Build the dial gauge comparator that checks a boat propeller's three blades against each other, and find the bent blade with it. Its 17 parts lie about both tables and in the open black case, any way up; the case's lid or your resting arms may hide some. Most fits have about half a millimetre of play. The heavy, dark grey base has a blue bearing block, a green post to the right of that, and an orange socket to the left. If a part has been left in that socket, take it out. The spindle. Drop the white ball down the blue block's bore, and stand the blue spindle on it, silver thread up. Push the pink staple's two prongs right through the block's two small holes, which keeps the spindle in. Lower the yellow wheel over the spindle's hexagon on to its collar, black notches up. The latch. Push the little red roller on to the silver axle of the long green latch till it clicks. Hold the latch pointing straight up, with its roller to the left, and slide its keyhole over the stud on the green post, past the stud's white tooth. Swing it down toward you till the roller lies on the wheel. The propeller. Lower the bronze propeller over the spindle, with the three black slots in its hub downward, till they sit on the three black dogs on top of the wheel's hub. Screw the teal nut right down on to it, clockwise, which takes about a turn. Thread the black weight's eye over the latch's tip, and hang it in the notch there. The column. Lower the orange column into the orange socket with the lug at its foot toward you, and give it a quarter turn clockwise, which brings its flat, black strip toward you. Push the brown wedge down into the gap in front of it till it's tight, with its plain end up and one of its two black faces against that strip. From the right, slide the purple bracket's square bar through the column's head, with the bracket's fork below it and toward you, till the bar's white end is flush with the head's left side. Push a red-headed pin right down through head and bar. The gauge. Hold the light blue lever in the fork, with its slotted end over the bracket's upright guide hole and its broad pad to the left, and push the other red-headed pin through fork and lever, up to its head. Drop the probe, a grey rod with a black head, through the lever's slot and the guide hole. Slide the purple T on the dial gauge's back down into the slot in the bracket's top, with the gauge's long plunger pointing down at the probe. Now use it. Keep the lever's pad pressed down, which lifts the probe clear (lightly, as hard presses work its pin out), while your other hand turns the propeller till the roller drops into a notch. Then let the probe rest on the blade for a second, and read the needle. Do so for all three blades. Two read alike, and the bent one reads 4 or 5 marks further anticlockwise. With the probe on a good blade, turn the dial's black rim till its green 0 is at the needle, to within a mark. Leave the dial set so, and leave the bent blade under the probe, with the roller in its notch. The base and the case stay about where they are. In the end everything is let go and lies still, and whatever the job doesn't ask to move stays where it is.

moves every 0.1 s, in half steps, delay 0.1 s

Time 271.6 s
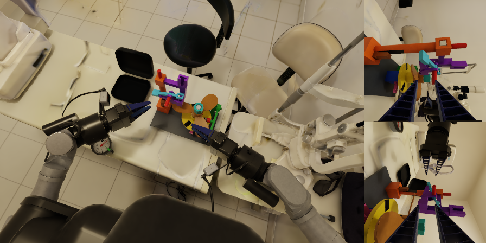C572 R508648292416512553489401504031e595628193 L471649314585515551516401501040e393646218

R571526408496502499500 L509520468495526520540
R574526412 L509516474496520516538
R577528415494504500500 L508512477498518513526
R581530420491506498500 L506510479497516511511
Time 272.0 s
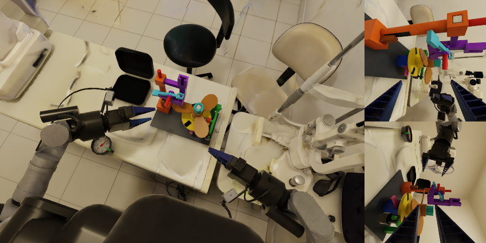C572 R522653273416513553489401506031e595623171 L473653308589528535530405500097e386641225

R586530425489506497500 L505506490497508505500
R589530428489506497500 L503502497
R594532431487508498500
R595532433485508498500
